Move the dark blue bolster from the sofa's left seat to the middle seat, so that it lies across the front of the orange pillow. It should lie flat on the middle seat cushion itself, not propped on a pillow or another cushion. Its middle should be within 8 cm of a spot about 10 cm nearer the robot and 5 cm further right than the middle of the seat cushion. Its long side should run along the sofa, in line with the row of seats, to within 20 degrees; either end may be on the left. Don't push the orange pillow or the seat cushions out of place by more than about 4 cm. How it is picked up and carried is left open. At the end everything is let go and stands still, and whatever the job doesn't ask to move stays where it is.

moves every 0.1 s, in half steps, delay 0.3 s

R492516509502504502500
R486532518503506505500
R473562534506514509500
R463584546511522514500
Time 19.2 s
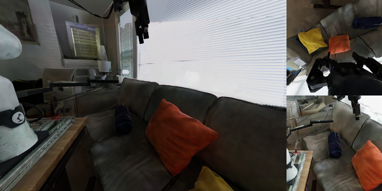C517 R504481375518598503477501597088e385406318

R454610560516532521500
R446626569521540527500
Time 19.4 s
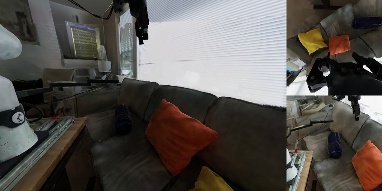C517 R503483376517598503478501598088e386406318

R445634575524548533500
R442636576526554536500
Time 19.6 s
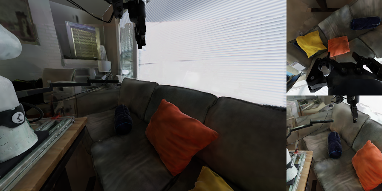C517 R500489379513599505483498599088e387406319

R447632573525556537500
R449626572525558537500
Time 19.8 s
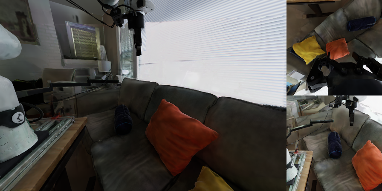C517 R496498385506599509493492599088e390406320

R452620570525558537500
R452616570525558539500
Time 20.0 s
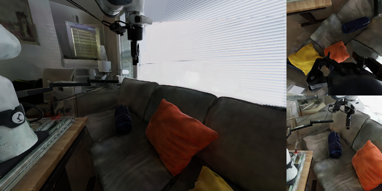C517 R491508390498599515507485599088e394406322

R452614570525558539500
R454612569523560539500
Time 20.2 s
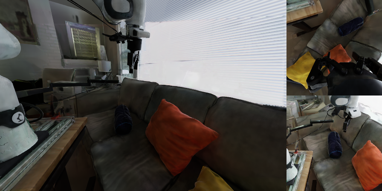C517 R487517396491597522522480595088e399407323

R454614571523560539500
R454614571523558539500
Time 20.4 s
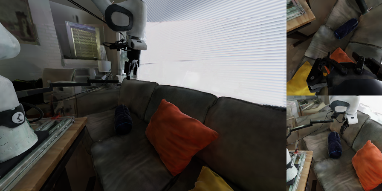C517 R484526401485594531538477590088e405408325

R455618573523558539500
R455620575523556539500
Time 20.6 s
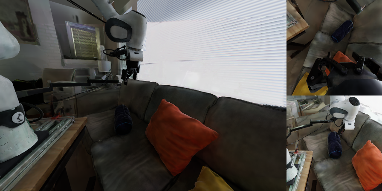C517 R480534406480589540553476581088e410409328

R456630579523554537500
R455636587523554537500
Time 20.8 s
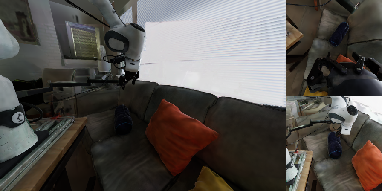C517 R476543412477584549567477570088e416411331

R459642598522550535500
R461646605520548532500
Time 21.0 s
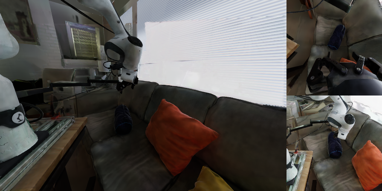C517 R472551417477578558579481558088e423415334

R464650611515536525500
R466654614511526518500
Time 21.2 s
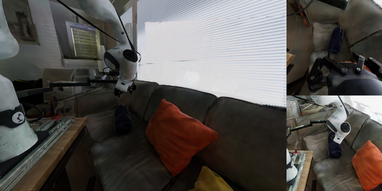C517 R467561423478572566588486546088e430420338

R469656620504516509500
R468654624502510502500
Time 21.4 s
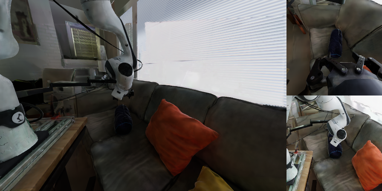C517 R463570430479566572593492534088e439427343

R470648625
R475644621
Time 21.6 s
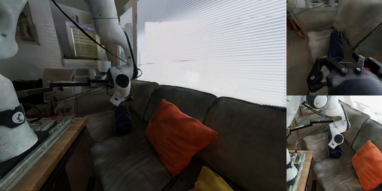C517 R459581438480563575596496529088e446437348

R483630611
R491616600496504497500
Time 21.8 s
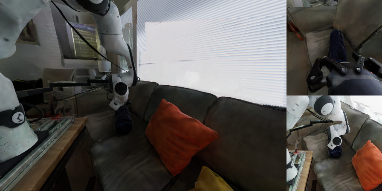C517 R455591446481562576596497527088e450447355

R501594582496504497500
R505576568497504495500
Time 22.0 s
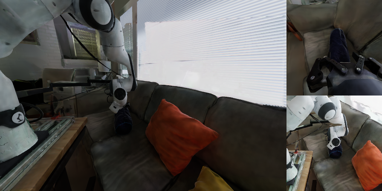C517 R452600455480561577596497527088e451457361

R512550543496506497500
R514530525496506497500
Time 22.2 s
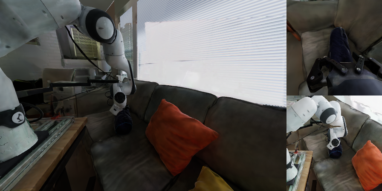C517 R449607462480561576596497527088e450466367

R514516511496506499500
R514510503496504499500
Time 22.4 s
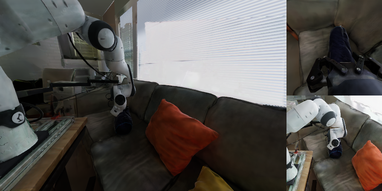C517 R449612467480561577596496528088e449472370

R512506500
R509506498
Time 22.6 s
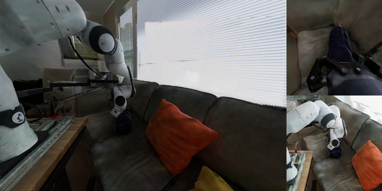C517 R449614469481561577596496527088e449474371

R504506499
R500504498
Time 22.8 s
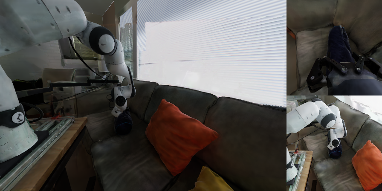C517 R450615469481561577596496527088e449475371

hold
hold
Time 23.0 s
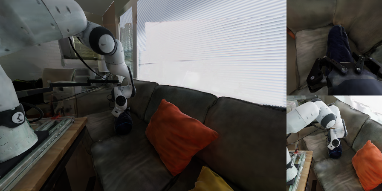C517 R450615469482562576596496526088e449475371

hold
hold
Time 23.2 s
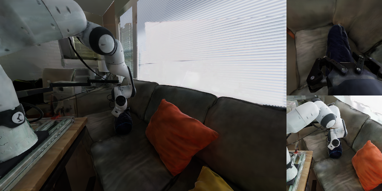C517 R450615469482562576597496526088e448475372

hold
hold
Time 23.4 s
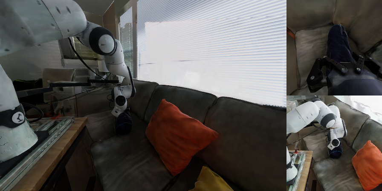C517 R450615469482563576597496526088e448475372

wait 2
R501512516
R500526531
R496546552500498500500
R491564566
R487574569498494500500
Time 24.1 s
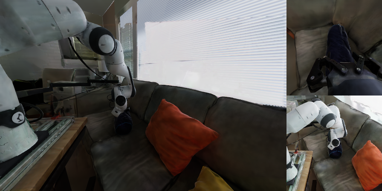C517 R451616470483563576597496525088e448476372

R487578569498494500500
R491570559
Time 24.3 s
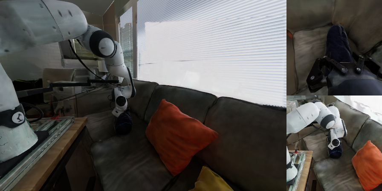C517 R451618473483562576597497525088e447479374

R496560550
R504542533498498498460
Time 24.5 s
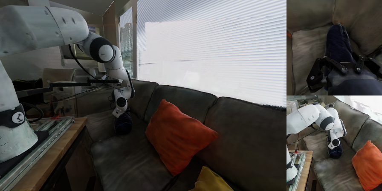C517 R449622478482562576597497526088e444485377

R508528520500498498460
R510516510500498498460
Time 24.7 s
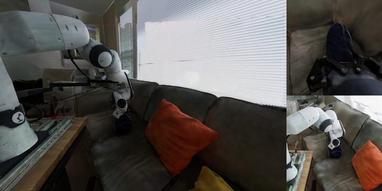C517 R447626482481563576596498527088e441490379

R509510504500498498460
R506508499498498498460
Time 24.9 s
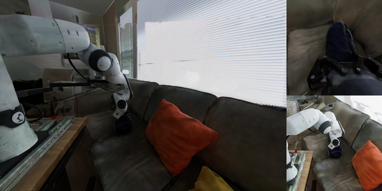C517 R447629485481563575596497526074e439495380

R502508498498498500460
R498506498498498500460
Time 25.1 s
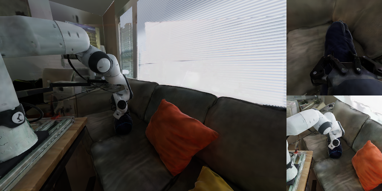C517 R448630486482563576597497526059e438496380

R498506498500498500467
R500504498500498500473
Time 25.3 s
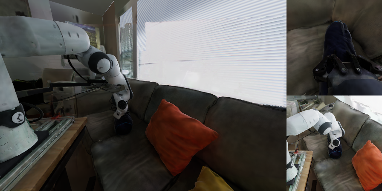C517 R448630486482563576596497526038e438496380

R500504498500498500474
R500504498500500500474
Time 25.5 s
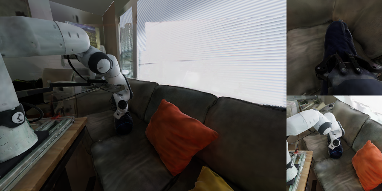C517 R448630486481563575596497527027e438496380

R498504498
hold
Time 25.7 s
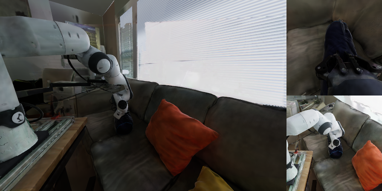C517 R448630486481563575596497527026e438496380

hold
hold
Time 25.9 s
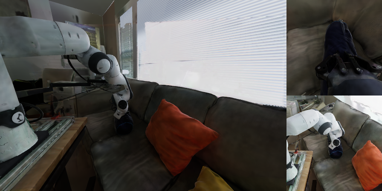C517 R448630486481563575596497527025e438496380

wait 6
R499488485
R497476471
R498458447500498500490
R501442423500496500490
R509426392498492502490
R514410372498488502490
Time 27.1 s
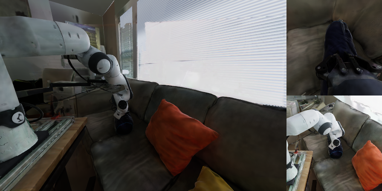C517 R448630485481563575596497527025e439496380

R521398357500484502490
R523390348503480505490
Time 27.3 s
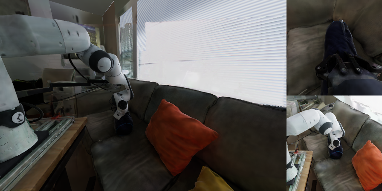C517 R449630481481564574596497528025e441493378

R529392339503476507490
R530398333503474507490
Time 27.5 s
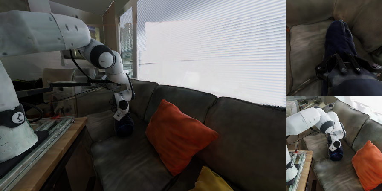C517 R452628472480566572596497529025e446488375

R533408331500476508490
R532414333498476510490
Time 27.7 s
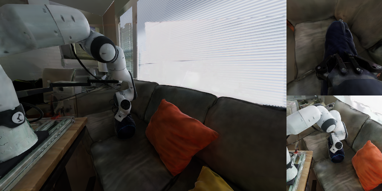C517 R455625462477567571594497533025e451482370

R533422337498478510490
R534426344500478512490
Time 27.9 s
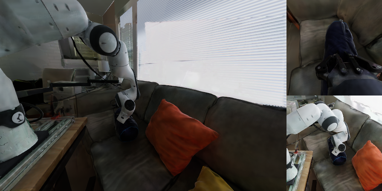C517 R460622450473567569592497539025e455475365

R537432348500480512490
R541438351500482510490
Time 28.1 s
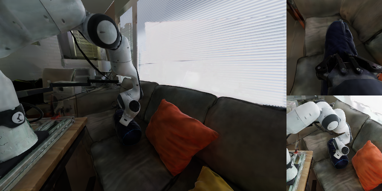C517 R465621438468568566589498545025e457471360

R545446354502486511490
R546452356502488511490
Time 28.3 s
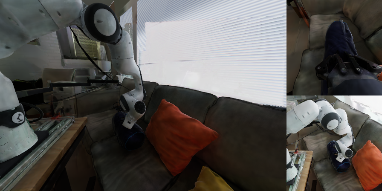C517 R470620426464569563587500550025e459468356

R547462362504494509490
R549472371506498509490
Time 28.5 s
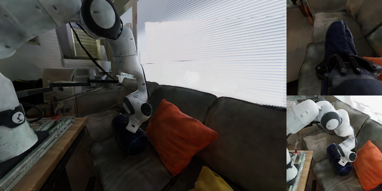C517 R475619414460570560584501554025e461466352

R547486393507500507490
R544502411509500506490
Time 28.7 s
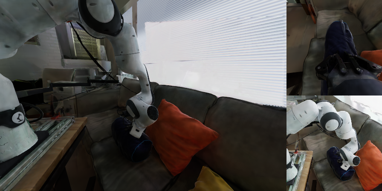C517 R479620402458570557582503557025e463466347

R531524443511498506490
R519538467511498506490
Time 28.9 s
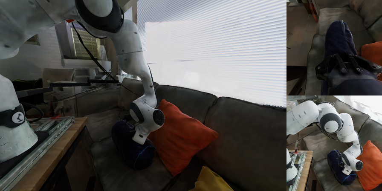C517 R484621391457571556582504557025e465466343

R508538491511498506490
R501532506511498504490
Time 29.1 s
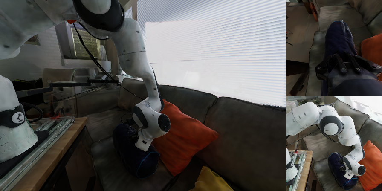C517 R488623383457571556582505557025e467468340

R500510512511498504490
R500500512510498502490
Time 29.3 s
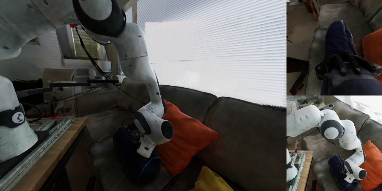C517 R489628379457571556582505557025e469473338

R500500512508498500490
R500502512506498499490
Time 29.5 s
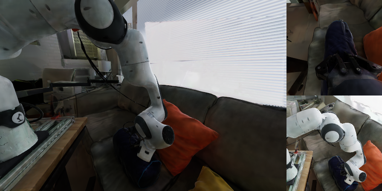C517 R489630379456569557582506557025e470476337

R500502512506498499490
R500502512506498499490
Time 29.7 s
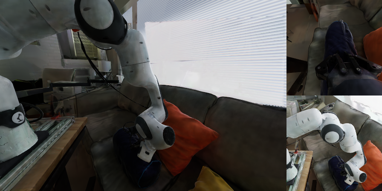C517 R489630379455569557582506557025e470476337

R500502512506500499490
R500502512506500499490
R500500512506500499540
R500498512506500499540
R503484507506500499540
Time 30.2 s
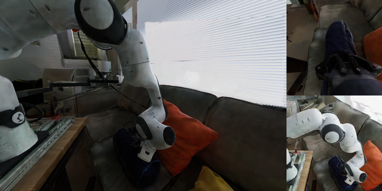C517 R489630379455569557582506557025e470476337

R505470497506500501540
R508444481506500501540
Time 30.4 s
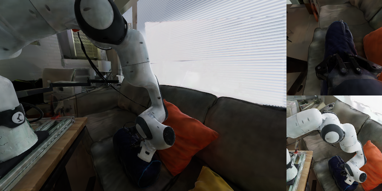C517 R490630379455569557582506557030e470477337

R516418472506500501534
R521384463506500501524
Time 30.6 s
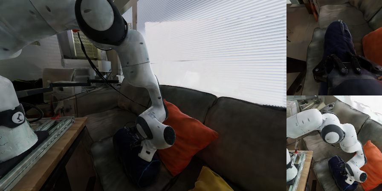C517 R490630380456569558582505557049e470477337

R522354457506500503515
R517342454505500505505
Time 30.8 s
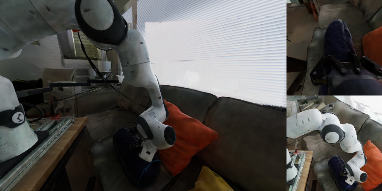C517 R491630379456569557582505557068e470476337

R508340457505502507500
R499358463505502507500
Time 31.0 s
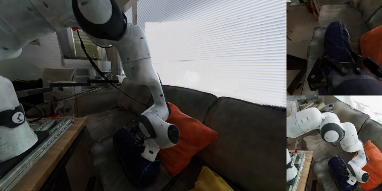C517 R495625376456569557581503558085e470473335

R490376469505502507500
R479408480503502507500
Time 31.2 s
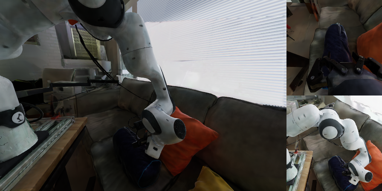C517 R499617373456569557581503558088e469467334

R474434489503502507500
R471452494503502507500
